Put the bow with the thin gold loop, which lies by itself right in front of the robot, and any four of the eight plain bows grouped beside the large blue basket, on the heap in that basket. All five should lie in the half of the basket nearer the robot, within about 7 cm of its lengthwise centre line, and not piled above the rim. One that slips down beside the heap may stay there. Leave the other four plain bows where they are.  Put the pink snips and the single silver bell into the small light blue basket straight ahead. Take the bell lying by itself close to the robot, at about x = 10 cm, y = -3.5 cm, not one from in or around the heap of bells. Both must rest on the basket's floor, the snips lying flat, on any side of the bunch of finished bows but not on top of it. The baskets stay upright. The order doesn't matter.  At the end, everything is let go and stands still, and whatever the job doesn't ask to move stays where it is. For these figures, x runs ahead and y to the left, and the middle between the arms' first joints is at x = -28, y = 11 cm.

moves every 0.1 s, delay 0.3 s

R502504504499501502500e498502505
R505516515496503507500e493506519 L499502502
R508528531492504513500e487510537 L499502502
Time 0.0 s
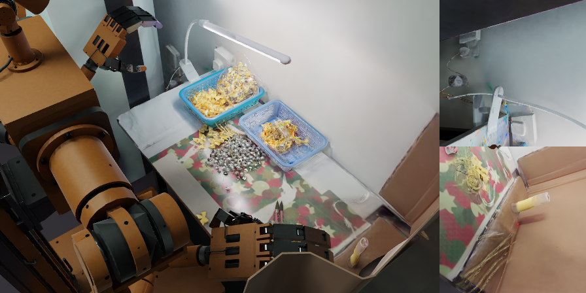C550 R538723363548581533442502582114e450715291 L430720551546582534502461592121e351713447

R509536545489503518500e483511552
R505539556488501522500e480508561
R499537564489498523500e479503566
R493530568491495522500e480498565
R488522564493493519500e483493558
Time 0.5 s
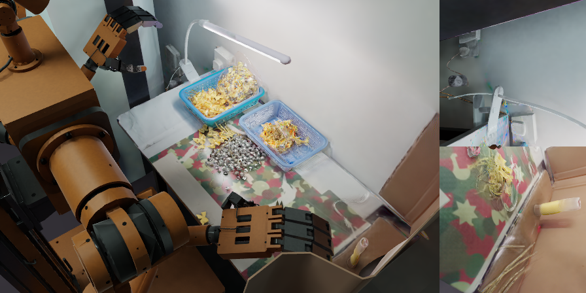C550 R543739384523596513445502584114e444718311 L430721551546582534502461592121e351713447

R487514554496493514500e486491544
R490507535498495509500e491493527
R495502514500498504500e496497511
R498501503
R498501500
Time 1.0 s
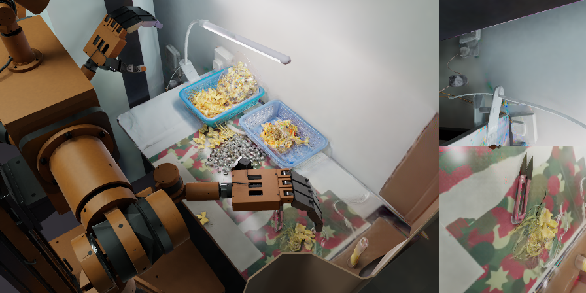C550 R539748409497600503437496577114e438717333 L430721551546582534502461592121e351713447

R498501500
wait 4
R500506500500500500460
R501512500499501500460
R501515499499501500481
R502513499500501500472e517507495
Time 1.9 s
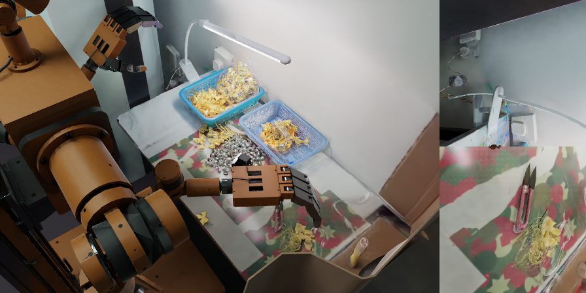C550 R539750409497600504437495578071e439717334 L430721551546582534502461592121e351713447

R501514500500500500506e519507494
R502508500
R500507500
R500508499
R500508500e510503497
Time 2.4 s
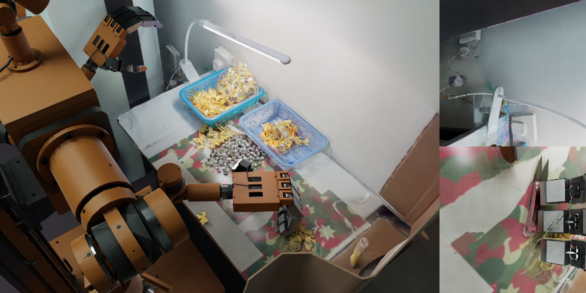C550 R539755409497600503438496578047e444719333 L430721551546582534502461592121e351713447

R500506500e512504497
R494504499
R488502497
R485501497
R485501497
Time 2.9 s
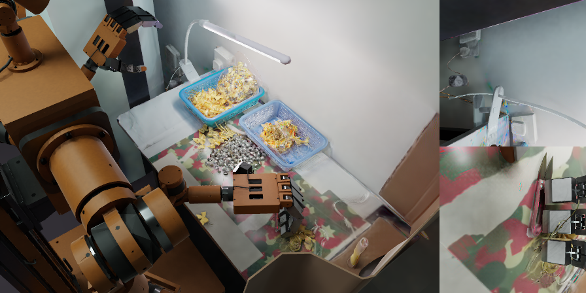C550 R539757409498600503438496578047e446720332 L430721551546582534502461592121e351713447

R488501498e501501495
R488501497e503502494
R487501497
R485501497
R485501497
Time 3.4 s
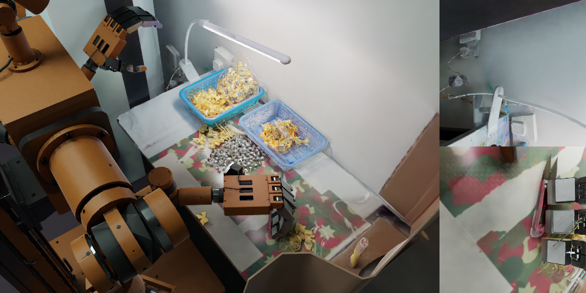C550 R532758408498600504438496578047e444720330 L430721551546582534502461592121e351713447

R488501497
R494494498e503501497
R498489499e505502498
R500493500
R502495497499494500500
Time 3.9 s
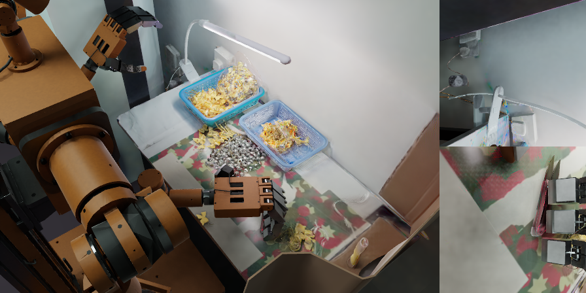C550 R526757406497600503438496578047e442720326 L430721551546582534502461592121e351713447

R504493493497488499500
R505493490496485499500
R505494490497485499500
R506494490497485499500
R506494490496485499500
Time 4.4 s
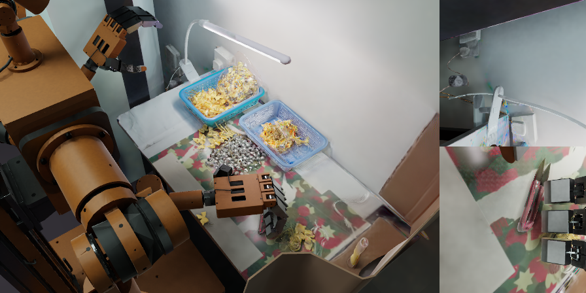C550 R527753404498600500427499569047e445720316 L430721551546582534502461592121e351713447

R505494491497485499500
R505494491497485499500
R506494490496485499500
R506493490497485499500
R503496494498491499500
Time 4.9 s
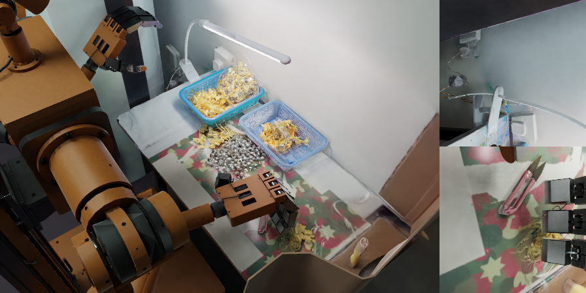C550 R530749400501600494411504546047e452718297 L430721551546582534502461592121e351713447

R501500498
hold
hold
hold
hold
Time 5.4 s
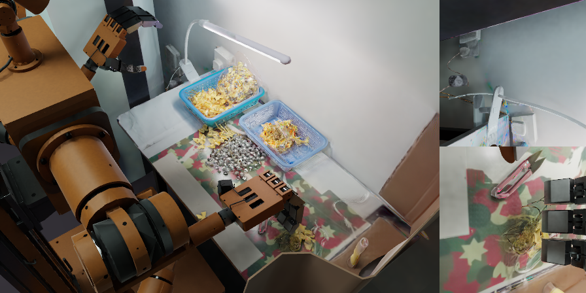C550 R532747397503599490406506534047e458715286 L430721551546582534502461592121e351713447

R501504496500501500493
R503509492500503500493
R504511491500503500500
R504510491500503500500
R503510491500503500500
R504511491500503500500
R504511491500503500500
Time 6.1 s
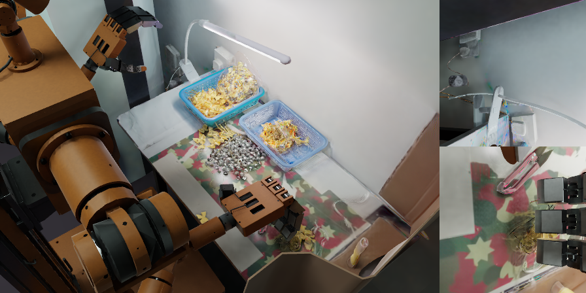C550 R533751394502600491407505537040e458714286 L430721551546582534502461592121e351713447

R502511495e494500502
R500510498e495501503
R499508500
R500507500
R500505500500500500494
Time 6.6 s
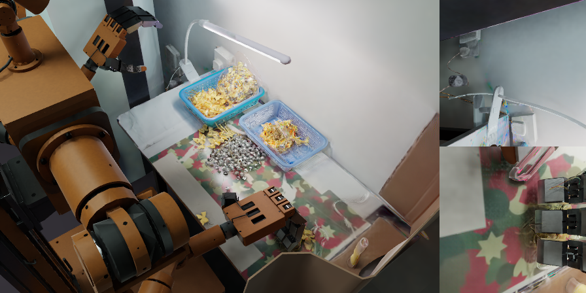C550 R534758391502600491409505541040e457714285 L430721551546582534502461592121e351713447

R500503500500500500494
R500503499499500500495
R500503499499500500493
R501503499500500500495
R501503499500500500493
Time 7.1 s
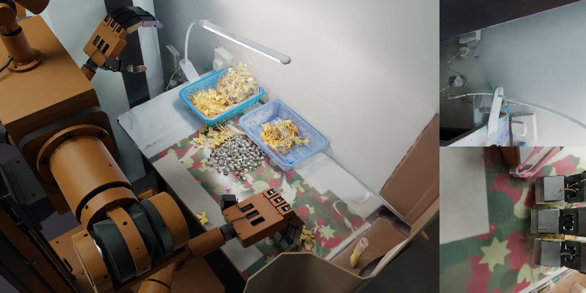C550 R534759391502600492409505541026e457714286 L430721551546582534502461592121e351713447

R500502499499501500495
R500502499499501500492
R500502499
hold
hold
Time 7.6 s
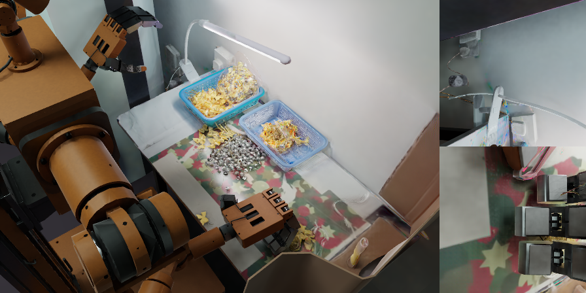C550 R533760392501600492409505541014e457715286 L430721551546582534502461592121e351713447

hold
hold
hold
R501494499
R501489499
R500486500
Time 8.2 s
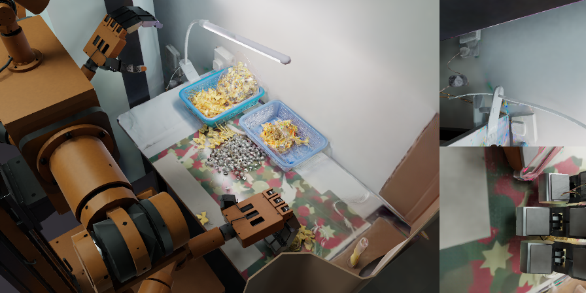C550 R534760392501600492409504541013e457715286 L430721551546582534502461592121e351713447

R501486502
R502487504
R503488506
R502488506e492502508
R503487506e490502509
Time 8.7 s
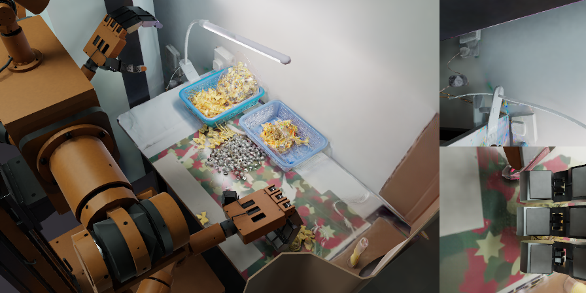C550 R535753392502600491409505542013e455715287 L430721551546582534502461592121e351713447

R503487506
R502488506500501500500
R501493504
R501492504
R503489505
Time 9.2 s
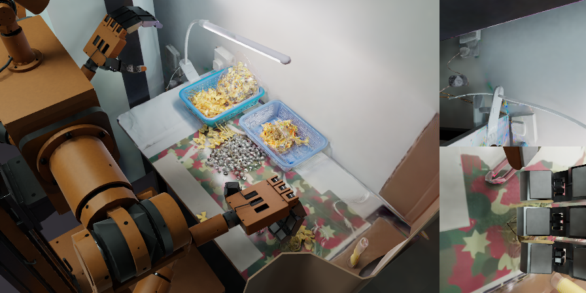C550 R536747394502599490409506542013e453715290 L430721551546582534502461592121e351713447

R503487506
R503487506
R503487506501501500500e493503511
R503487507e492503513
R502487506
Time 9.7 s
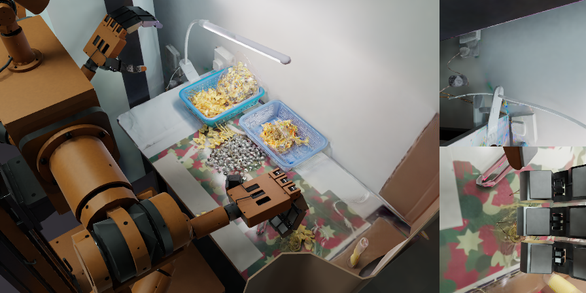C550 R537741397502599490410506543013e452717294 L430721551546582534502461592121e351713447

R501493504
R502493504
R502489505
R503487506500501500500
R503487506e497503514
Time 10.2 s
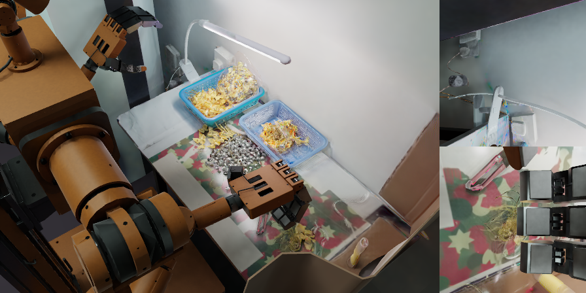C550 R538737399501600490410506543013e450718298 L430721551546582534502461592121e351713447

R503487506
R502487507
R502487507501501501500
R502492504
R501498501
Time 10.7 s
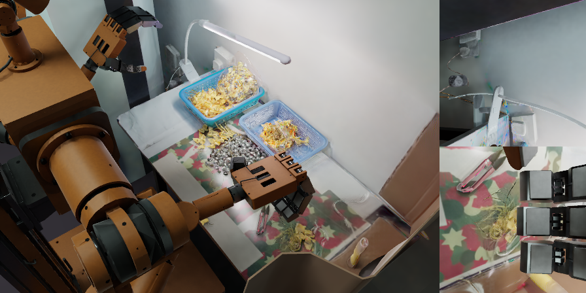C550 R540730402502599490410506543013e451719303 L430721551546582534502461592121e351713447

hold
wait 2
R498504497500500500510
R496509494500500499510
R495512492
R495512492
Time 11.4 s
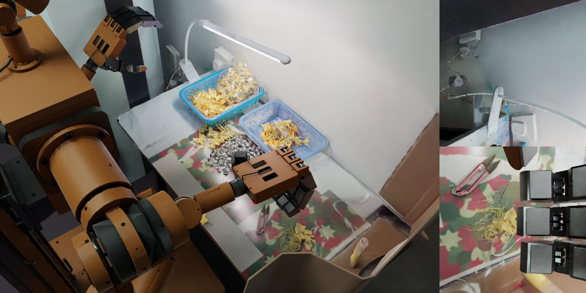C550 R540728403501600492411505544021e451719304 L430721551546582534502461592121e351713447

R496512492499501500500
R497509494e489497498
R496509494500501500509e488496497
R495510494500501500509
R496511492
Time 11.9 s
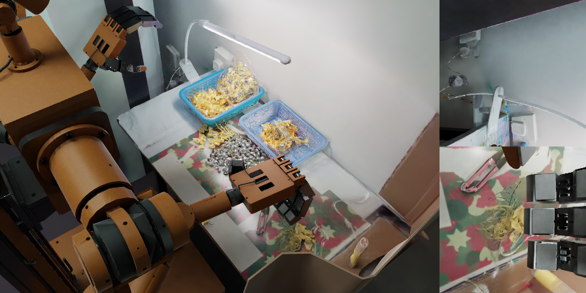C550 R538734399501600491411505545026e447718300 L430721551546582534502461592121e351713447

R495512492
R496512491
R497509494
R497508494499501500509e493497496
R496510493500501500509e493496495
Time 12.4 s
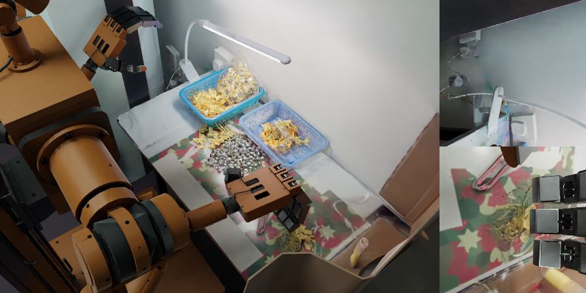C550 R536739396501600491411505546031e444716297 L430721551546582534502461592121e351713447

R495511493
R496510493
R497508494
R497508495
R497507495
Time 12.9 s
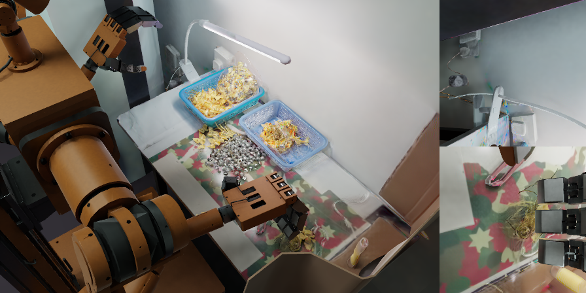C550 R534744393501600492412505547040e443715294 L430721551546582534502461592121e351713447

R498504497
R500504498e495499502
R500506499e495500503
R499507499
R500506499
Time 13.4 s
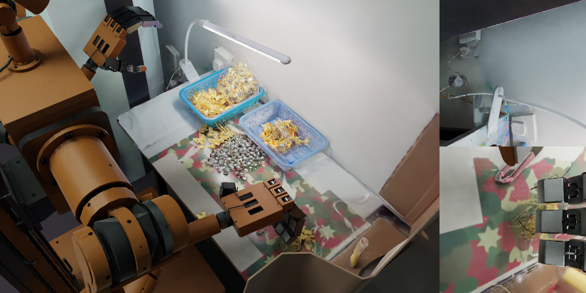C550 R533747391501600491412505547040e443714292 L430721551546582534502461592121e351713447

R500505499
R500504499
R500504500
R500504500
R500503499
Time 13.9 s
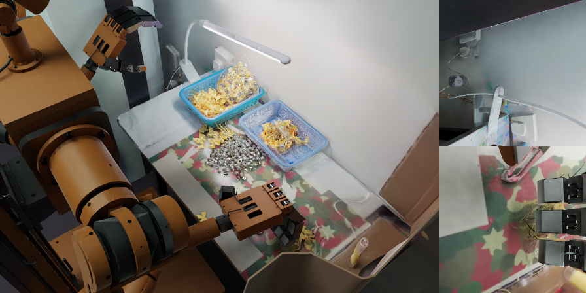C550 R532750390501600491412505547040e442713292 L430721551546582534502461592121e351713447

R500503499
R500503499
R500502500
R500502500e496500503
R500502500e496500503
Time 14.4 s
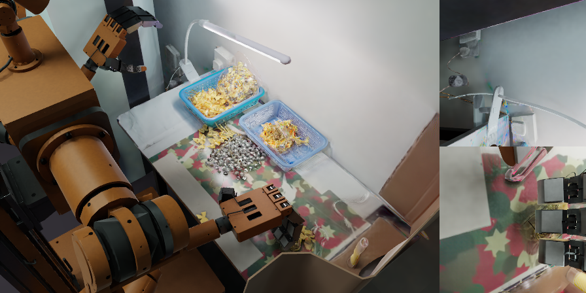C550 R532752390501600491412505547040e442713292 L430721551546582534502461592121e351713447

R500502500
R500503499
R500503499
R500502500
R500502500
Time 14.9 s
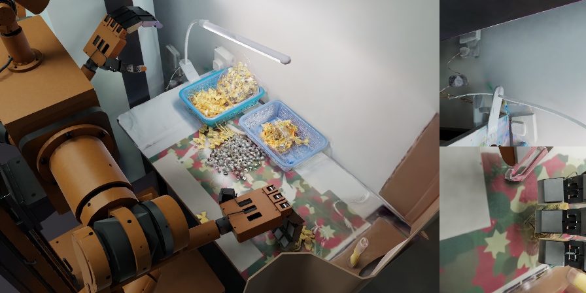C550 R532753390501600491412505547040e442714292 L430721551546582534502461592121e351713447

R500503500
hold
hold
hold
hold
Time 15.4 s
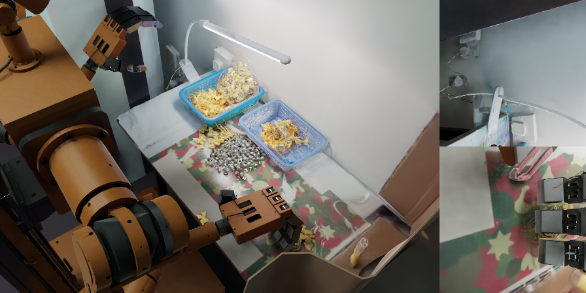C550 R532755390501600491412505547040e442714292 L430721551546582534502461592121e351713447

hold
R503502500
R505504500499501499500
R503508500
R501510500
R500508500
R500506500
R500505500500500500494
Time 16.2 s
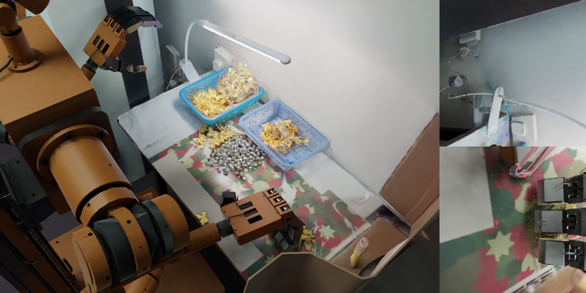C550 R533758390502599490412506548040e443714293 L430721551546582534502461592121e351713447

R500503500500500500494
R500503499500500500495
R499503500500500501492
R500502499499500500494
R500503500500500500494
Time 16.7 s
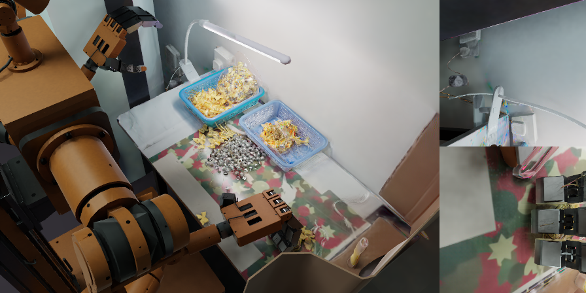C550 R533759390502600491412506548026e444715293 L430721551546582534502461592121e351713447

R500502500500500500495
R500501500500500500492
hold
hold
hold
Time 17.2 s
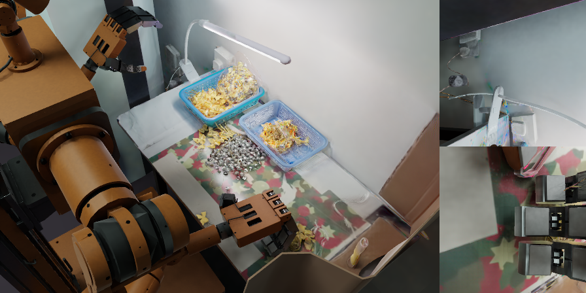C550 R533760390502600491412506548015e445715293 L430721551546582534502461592121e351713447

hold
hold
hold
R500495499
R500489499
R499486500
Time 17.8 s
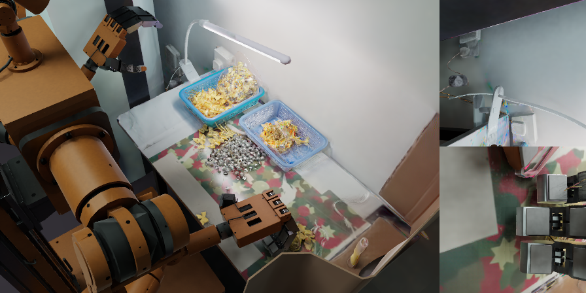C550 R533760390502600491412506548013e444715293 L430721551546582534502461592121e351713447

R499492500
R501492503
R502489505
R503487506
R503488506
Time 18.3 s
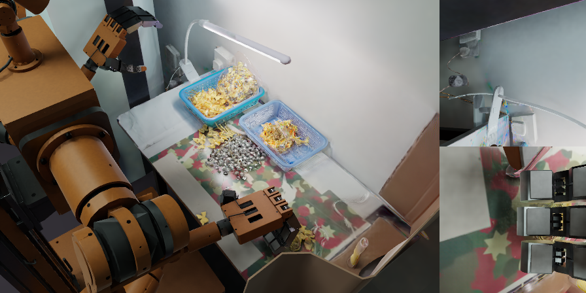C550 R534755390502600490412506548013e443714293 L430721551546582534502461592121e351713447

R502488506
R502487506
R503487506e490500511
R501493504e491499508
R501493504
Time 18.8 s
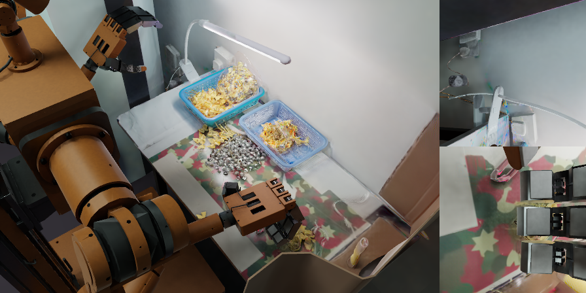C550 R535748393502599490412507548013e441715297 L430721551546582534502461592121e351713447

R502489505
R503487506
R503487506
R502487506
R502487507
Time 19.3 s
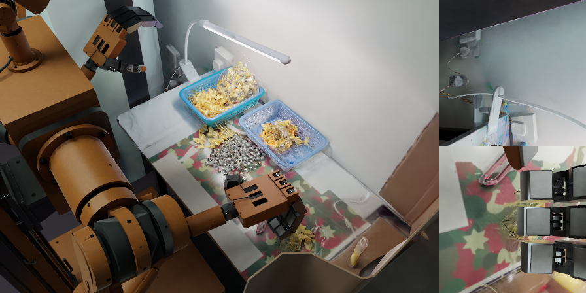C550 R536743395502599490412507548013e438715301 L430721551546582534502461592121e351713447

R503487507
R502493504
R501493504e494499509
R502489505e493499512
R502487507
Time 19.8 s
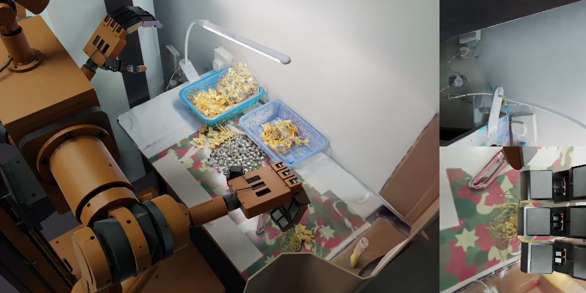C550 R538736398502599490412506548013e436715307 L430721551546582534502461592121e351713447

R502487507
R503487506
R503487506
R503487506
R501492505
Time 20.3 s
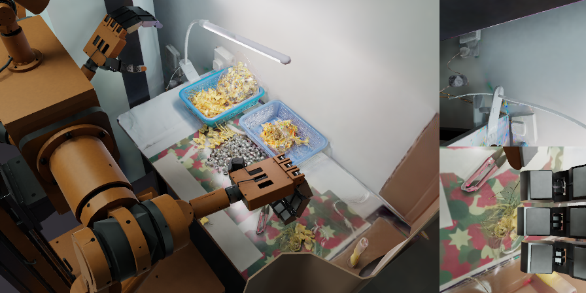C550 R539731401502599490412506548013e435716311 L430721551546582534502461592121e351713447

R500498502
hold
hold
hold
R498505497500499500509
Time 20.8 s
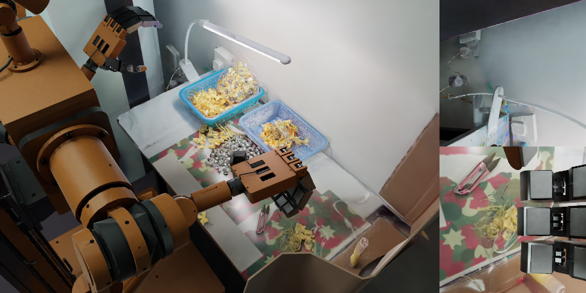C550 R540727403502600491412506547017e436716312 L430721551546582534502461592121e351713447

R497510494500499500509
R497512492
R497512492
R496512493
R497510494
R497510494499500500510
R497511493499500500510e494496494
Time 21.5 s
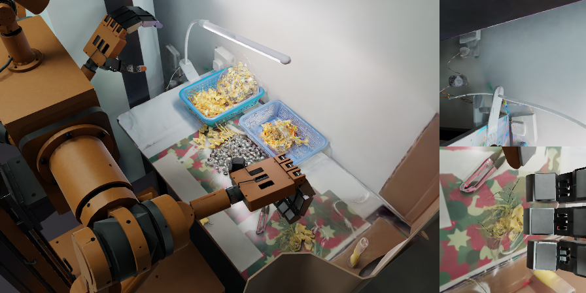C550 R538733399502600491412505547022e434715309 L430721551546582534502461592121e351713447

R496512493e494496493
R496512493
R496512492
R498510493
R498510494500500500509
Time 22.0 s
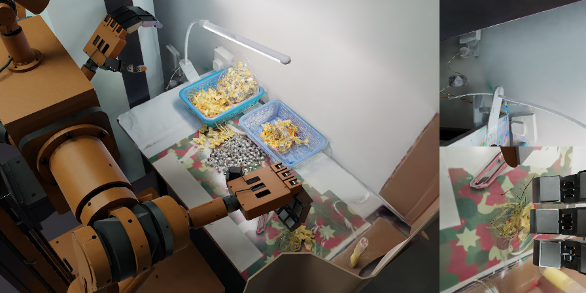C550 R536738397502600491412506547031e433714305 L430721551546582534502461592121e351713447

R497511494500500500509
R496512492
R496512492
R497512492
R498510494
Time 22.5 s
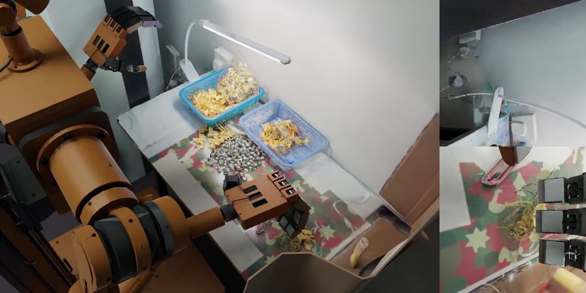C550 R534745393501600491412505547040e434713299 L430721551546582534502461592121e351713447

R498509497
R499509498
R500509499
R500509499e499500500
R500508499e499500501
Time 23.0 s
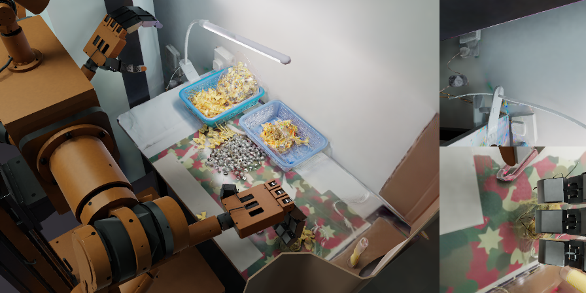C550 R533750391501600491412505547040e436713296 L430721551546582534502461592121e351713447

R500507499
R500506500
R500505500
R500505499
R500505499
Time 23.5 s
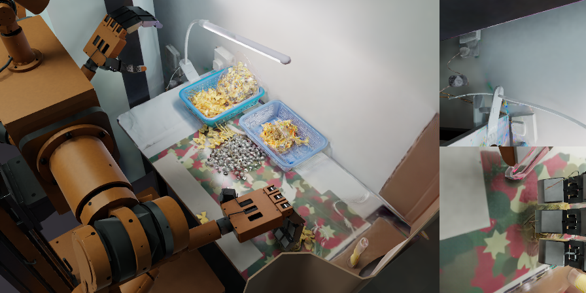C550 R533754390501600490412505547040e437713295 L430721551546582534502461592121e351713447

R500503500
R500502500
R500503500
R500503500
R500503500
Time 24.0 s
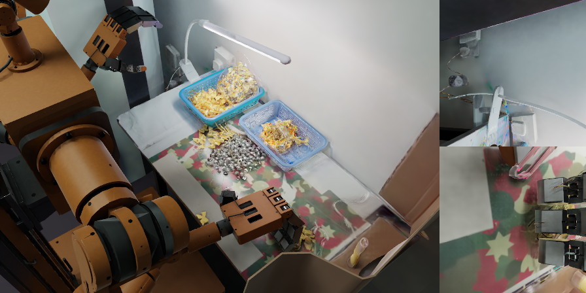C550 R533756390501600490412505547040e438713295 L430721551546582534502461592121e351713447

R500503500
R500503500
R500502500
R500502500
R500502500
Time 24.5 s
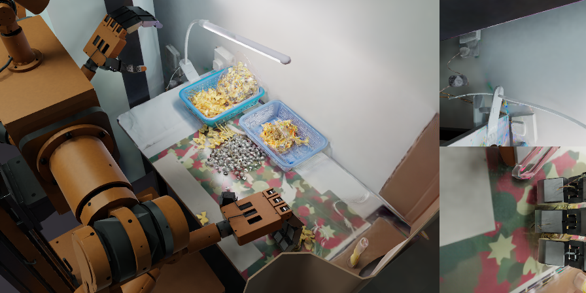C550 R533757390501600490412505547040e438713295 L430721551546582534502461592121e351713447

R500502500
R500503500
R500503500
R500502500
R500502499
